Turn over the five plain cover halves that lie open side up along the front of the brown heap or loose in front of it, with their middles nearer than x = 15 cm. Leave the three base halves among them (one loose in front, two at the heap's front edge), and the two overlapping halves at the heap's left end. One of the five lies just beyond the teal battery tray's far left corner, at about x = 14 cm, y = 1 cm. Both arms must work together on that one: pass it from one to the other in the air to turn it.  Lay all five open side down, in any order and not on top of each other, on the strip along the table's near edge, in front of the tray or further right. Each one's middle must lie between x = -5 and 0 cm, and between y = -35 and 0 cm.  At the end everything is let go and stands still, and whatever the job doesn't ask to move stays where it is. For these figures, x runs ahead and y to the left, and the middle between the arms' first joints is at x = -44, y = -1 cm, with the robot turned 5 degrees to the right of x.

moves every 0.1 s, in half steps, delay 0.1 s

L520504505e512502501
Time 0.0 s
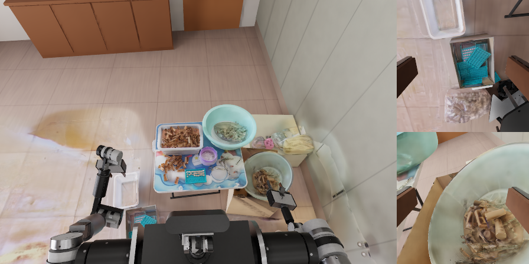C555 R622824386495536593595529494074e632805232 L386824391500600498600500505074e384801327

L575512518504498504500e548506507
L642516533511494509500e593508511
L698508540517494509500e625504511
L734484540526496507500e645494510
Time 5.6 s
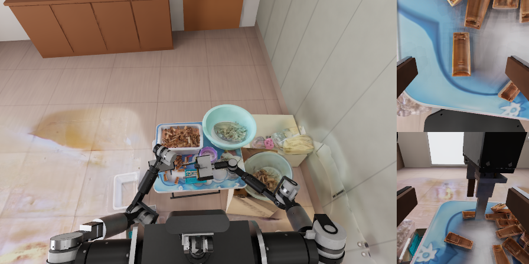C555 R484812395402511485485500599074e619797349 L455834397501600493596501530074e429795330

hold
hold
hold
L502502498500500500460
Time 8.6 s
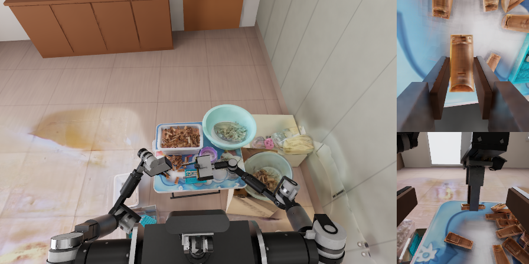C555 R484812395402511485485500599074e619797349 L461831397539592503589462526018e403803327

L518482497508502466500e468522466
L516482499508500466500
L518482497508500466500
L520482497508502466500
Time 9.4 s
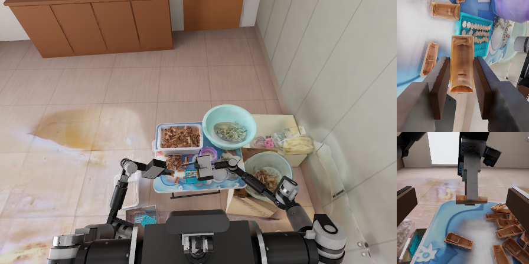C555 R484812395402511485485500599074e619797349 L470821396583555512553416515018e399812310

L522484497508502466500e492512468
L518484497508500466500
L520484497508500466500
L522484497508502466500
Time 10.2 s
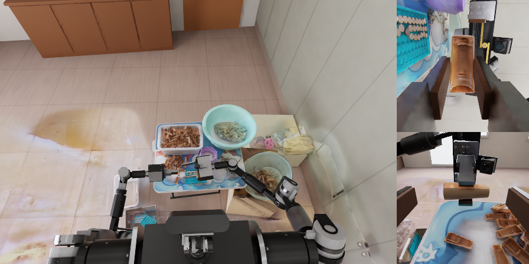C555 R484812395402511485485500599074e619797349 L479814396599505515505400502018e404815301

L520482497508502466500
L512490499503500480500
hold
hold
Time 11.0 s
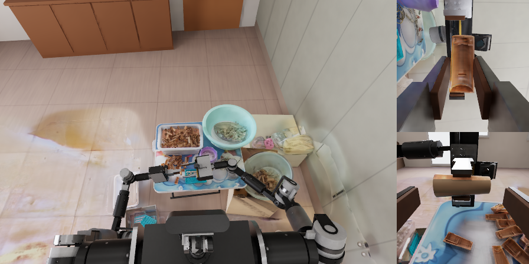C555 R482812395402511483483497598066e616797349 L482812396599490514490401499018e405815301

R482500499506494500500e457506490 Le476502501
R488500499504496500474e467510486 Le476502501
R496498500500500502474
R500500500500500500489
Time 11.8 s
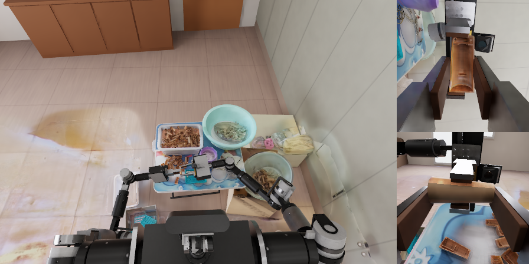C555 R481812395402511481481495598047e612797349 L482812396599490514490401499018e403815301

R500500500500500500490 L498500500500500500508
R508504500496508494490 L490502501500500504500
R516508501489514487504e531522476 L484506501500500508500
R520512497485518483500e539522472 L482508501499500520500e458500500
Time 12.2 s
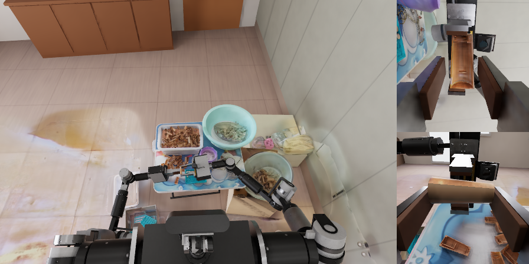C555 R482813395402516486485500599047e616798348 L480812396599493514493400498027e400815301

R516512497483524481500 L482510503497500528500e452498505
R516514491483524477500 L480512503498500530500
R514514491483522477500 L480510505498498530500
R514514491485522479500e524500497 L482510505498500530500
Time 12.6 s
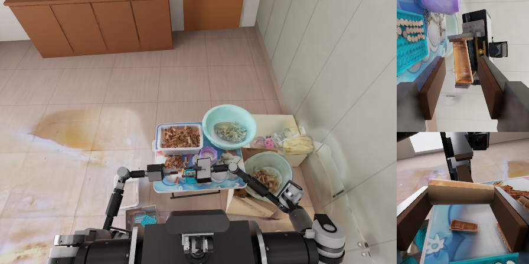C555 R485816394406533502508516598047e625799346 L475815397597518514518402501027e392814304

R514514491485524477500e511506489 L482510505498500530500
R512512493483524479500 L482510505498500532500
R510512493485524479500 L484512505498500532500
R510514493485524477500 L482512507498500530500
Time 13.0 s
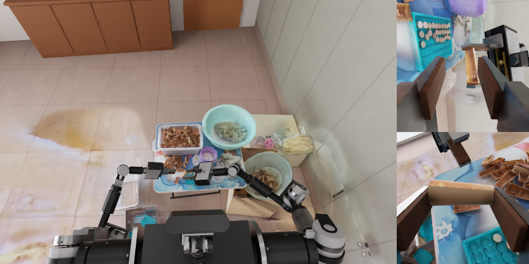C555 R488820392414550514529526592047e626799346 L471818398590541514541409503027e387812309

R510512493483522479500e469512490 L482510507498500530500
R508510492483522479500e457518482 L482510507498498530500
R505512490483524479500 L484510507498498530500
R506512492483524479500 L484512507498500530500
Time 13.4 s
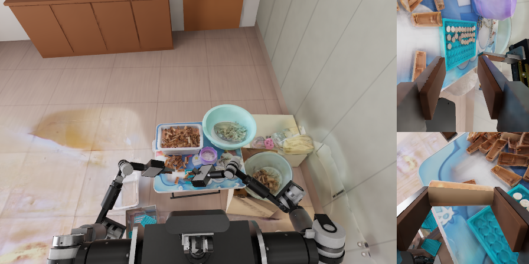C555 R490823390427566520550531581047e620799347 L468821399578561513561421505027e384808316

R506512492483524479500 L484512509498500530500
R506512492483524479500 L484510509498500530500e510482538
R506512492483524479500 L484510509500500530500e512480537
R504512492483524479500 L486512509500500530500
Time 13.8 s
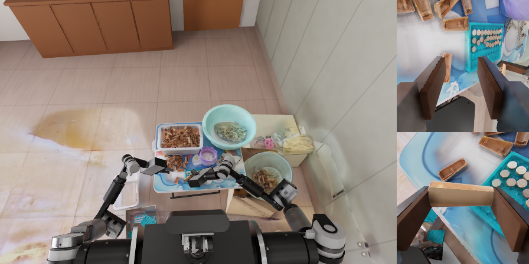C555 R491826389442578522567531567047e611797348 L464823400564576512576435506026e385804323

R503512490483524479500 L484512507498500530500
R503512490483522479500e436488501 L484512507498498530500
R504512492483522479500e436486499 L486512507498498530500
R503512490483524479500 L486512507498500530500
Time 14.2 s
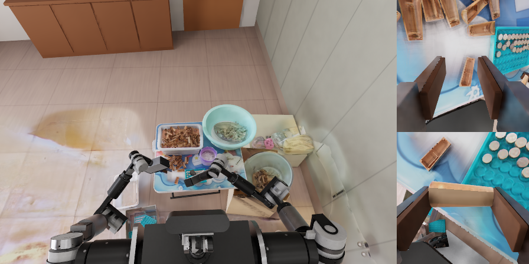C555 R493830387462591519584525547047e598793350 L461827401541590510590458508026e388799332

R504512492483524479500 L486512509498500530500
R500506496491514488500 L494506506499500516500
R500506496491512488500 L494506504499500514500
R504512494487516483500 L490512503497500522500
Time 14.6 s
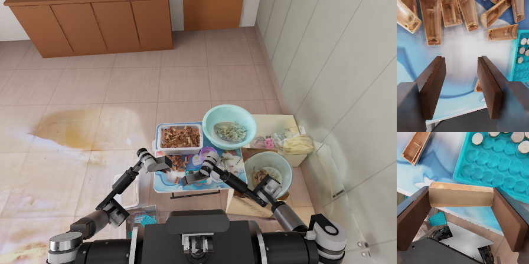C555 R494833386476596514592518534047e588789350 L458829402526596509596473508026e391795337

R500508494489514487500 L494508504499500518500
R502508496491514488500 L494506504499498516500
R502510496489514487500 L492510504499498518500
R500508496489514489500 L494508504499500518500
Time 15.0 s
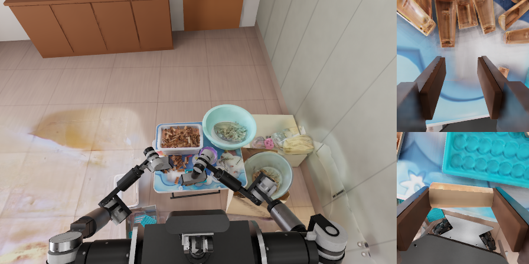C555 R495835385487599509597511523047e581786350 L457831403513599508599486509026e394792341

R500504498494510492500e472492491 L496506502499500512500
R502504498494508492500e474492491 L498506502501500510500
R500508496491510490500 L496508502499500512500
R500506498493510490500 L496506502499500510500
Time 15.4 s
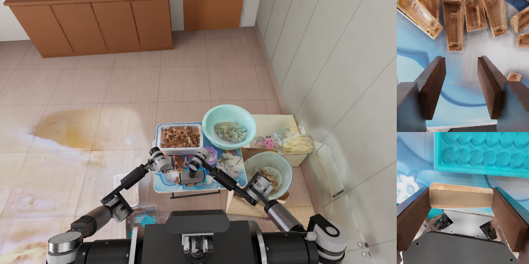C555 R495837384494600504599505515047e575783350 L456832403504600507600495509026e397790343

R500504496494508492500 L496504502500498508500
R500504498494508494500 L496506502500498508500
R500504500496506494500 L498504500498500506500
R500504500 L500502500
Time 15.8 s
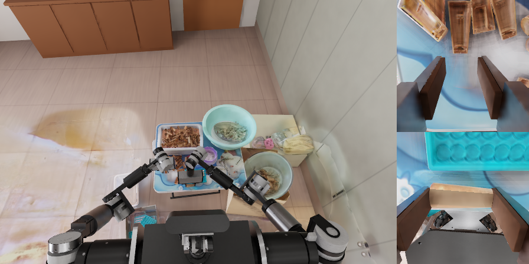C555 R495838384498600500599502510047e572781350 L455833404499600507600500509026e399789344

R500504498 L500504502e510506493
R502504498 L500504500e508508494
R500504500 L500504498
R500504500 L500504500
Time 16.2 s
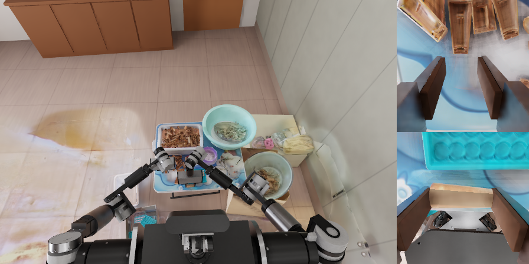C555 R495838384499600500599501510047e572781349 L455834404499600506600500509026e400789344

R502504500 L500504500
R502506500500502500500 L498504500
R500506498 L498504500
R500504498 L500504500
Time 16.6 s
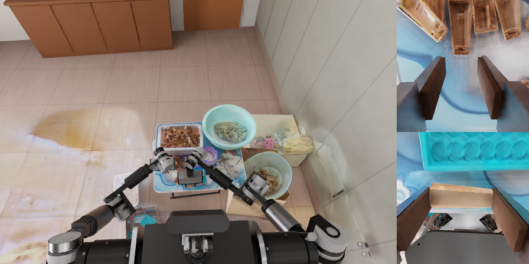C555 R495839384499600500600501509047e571781349 L455835404499600506600500509026e400790344

R500504500498502498500 L500504500
R500506500e491502490 L500504500
Re496504492 L500502500
hold
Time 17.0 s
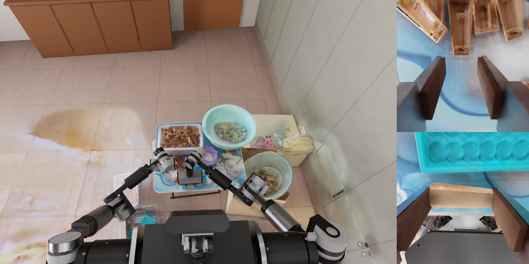C555 R495840383499600499600501509047e571781348 L455835404499600506600500509026e400790343

hold
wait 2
L498508502
R500502500 L498516504500502500500
R500504498 L500520502
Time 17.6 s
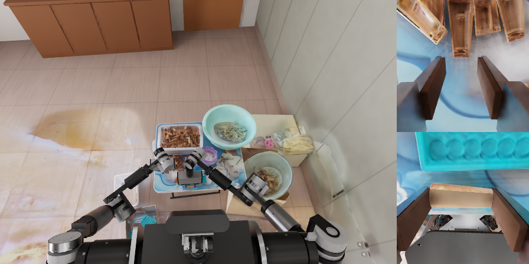C555 R495840383499600499600501509047e570781348 L455838404499600506600500508026e399790343

R500504498 L500520500
R500504498500500500490 L500516500
R500504498500500500504 L500512500
L498506502
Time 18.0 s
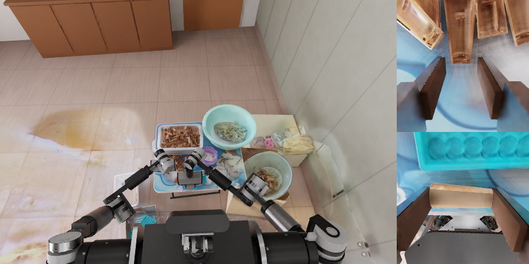C555 R495841383499600499600501509047e570782348 L455841404499600506600500508026e399791342

R500502498500500500490
R500502500500500500514 L500500502500500500486
R500502500500500500510 L500500500500500500486
L500498500500500500494
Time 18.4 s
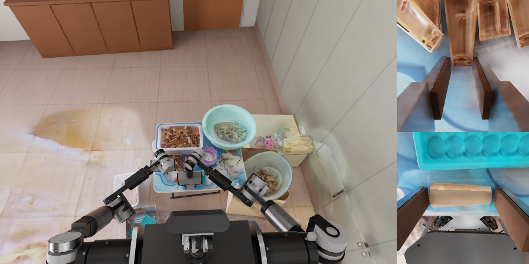C555 R495841383499600499600501508058e571782348 L455841405499600506600500508015e399791342

hold
hold
hold
hold
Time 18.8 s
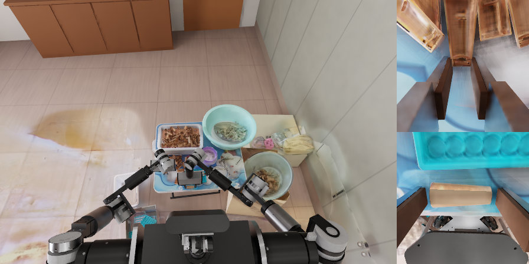C555 R495841383499600499600501509057e571782348 L455840405499600506600500508015e399791343

R500492500 L504490500
R500484502 L506478498
R498482504500500506500 L512476497501500490500
R498482504499500512500 L516478497503500478500e487520479
R500482504497500518500 L516480493503500474500e483526473
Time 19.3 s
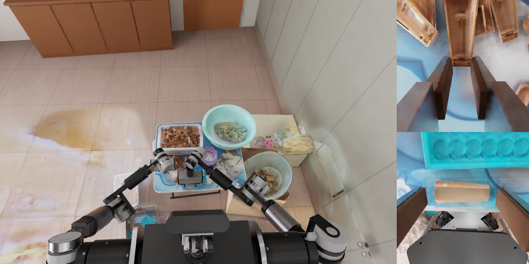C555 R495838383495600499599505509057e573783348 L458836404507599507599492508015e398792341

R500482506497500522500 L520482493503500472500
R502484508497500524485 L520484493503500472500
R500484508497498524485 L520486493501500474500
R500484508497500524494 L520486493501500474500
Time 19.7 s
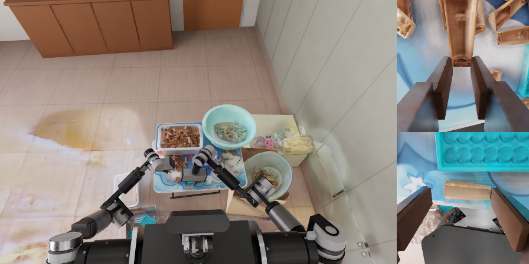C555 R495833385475597497596525509044e582789348 L463832403530595509595469507015e394798335

R502484508497500524500 L522486493503500472500
R502486508497500524500 L522486491503500472500
R502486508497500524500 L522486491503500474500
R502484508497500524500 L522488491503500474500
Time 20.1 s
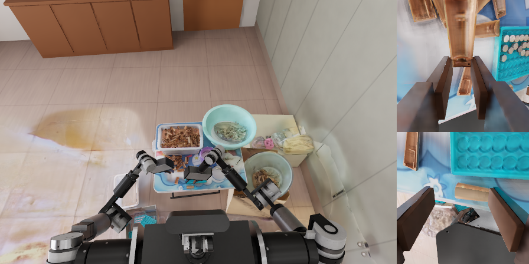C555 R495830387460591495591541509044e589793346 L467829401547587511587452507015e392802329

R501484510495500524500e540516496 L522488491501500474500
R501486510495498524500e540516496 L522488493501500474500
R505486512497498524500 L522488493503500472500
R503486512497500524500 L522488491503500472500
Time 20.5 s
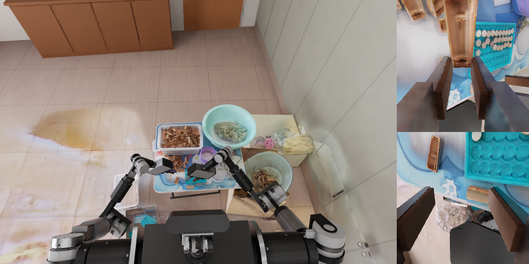C555 R495826389443582492581557509044e596797344 L472826400565575512575435505015e392806322

R503486510497500524500 L524488491501500474500
R503486510497500524500 L524488491501500474500
R503486512497500524500 L522488491503500472500
R503486512495500524500 L522488491503500472500
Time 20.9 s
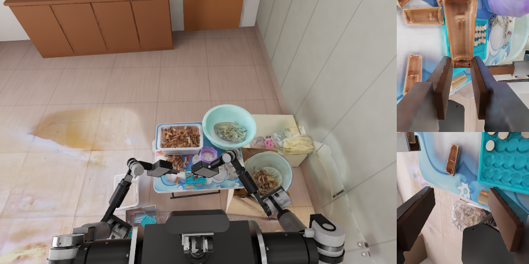C555 R495823392427568491568573508044e601802339 L478822398580558513558419504015e393810314

R503486512495500524500 L524490491501500474500e520516467
R503486512497500524500 L524490493501500474500e524514469
R501486510497500524500 L524488493503500472500
R501486510495500524500 L522488491503500472500
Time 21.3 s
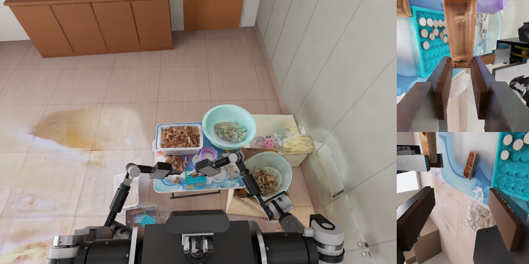C555 R495819394416553489553585506044e603804336 L483820396591540514540408502015e396813308

R503486512495500522500 L522488491501500474500
R502492508499500514500 L514494495499500486500
R500494506499500512500 L512494495501500488500
R500490508497500516500 L516490495503500482500
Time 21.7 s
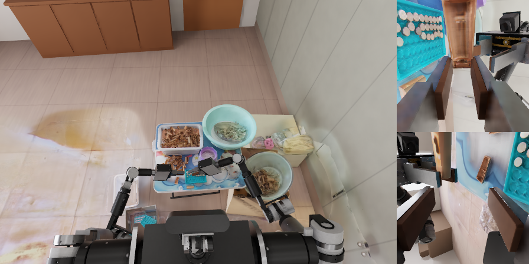C555 R495817396410542488542591505044e603806333 L486818395595527514527404501015e399815303

R500490508499500516500 L514492495501500482500
R502488508499500518500 L516490495501500480500e501502490
R503484510497498522500 L520486493501500474500e505504490
R501484512495498524500 L520486491501502474500
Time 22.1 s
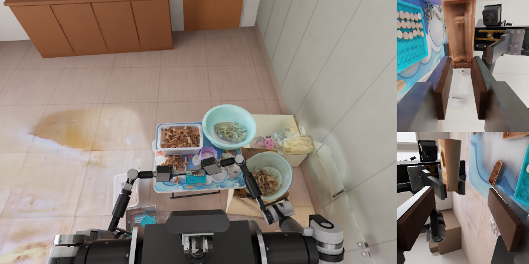C555 R496814398405528486527596504044e602806332 L490815394599510514510400500015e402815301

R501484514495500524500 L520484493503500474500
R501484512497500524500 L520484493503500472500
R501484512497500524500 L520484493501500472500
R500490508497500514500 L512490497499500486500e502500500
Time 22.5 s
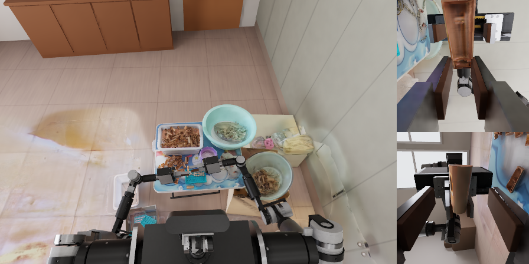C555 R496811400402512486511599502044e600806332 L494812393599491514491400498015e405816299

L504498500e488500505
hold
hold
hold
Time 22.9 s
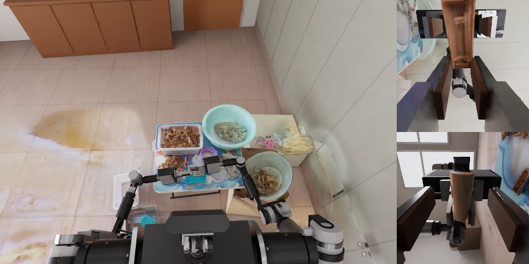C555 R496811400402510486510599501044e599805332 L495812393599490514491400499015e405816299

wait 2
R492500498
R484502497
R482502497
R482502497 Le478500505
R488500497500500502471 Le478500505
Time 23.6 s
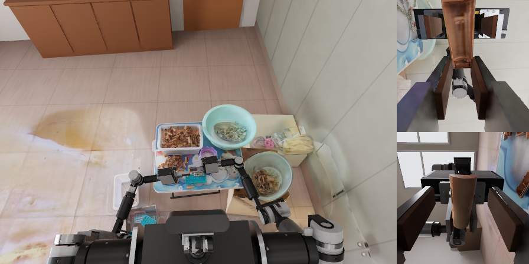C555 R492811400401510486509600501035e597805332 L495812393599490514490400499015e405816299

R496500498500500502471
R500502500500500500488
hold
hold
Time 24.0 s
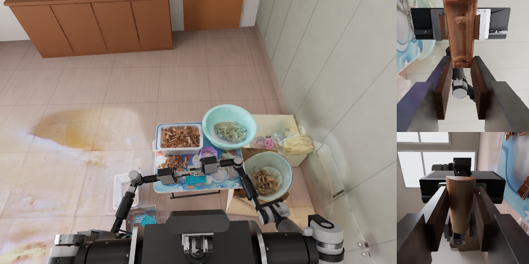C555 R492811400401509486509600502019e596805332 L495812393599490514491400499015e403816300

hold
R500500500500500500506 L500500500500500500513
L500500500500500500513
R512504499500500492500 L492502500502502502505
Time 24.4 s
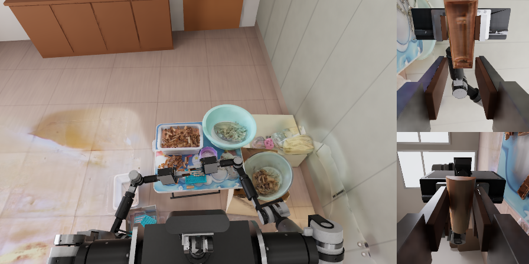C555 R492811400401509486509600501019e597805332 L495812393599491514491400499027e402815301

R522508499501500486500 L486504501504504504500
R526512499503500482500 L486508503513510513500e460488538
R524512497503502478500 L486510505519518521500e453478561
R524512495503502476500 L486510509519520525500
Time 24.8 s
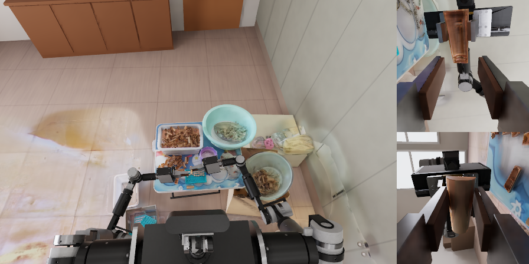C555 R497813399404525487525597503019e602806333 L491814393600501503502401489027e396812309

R526514495503500476500 L487508511519518525500
R526512497505500476500 L488508509521520525500
R524512495505500476500 L489510511521520525500
R524514495503502476500 L489510513521520525500
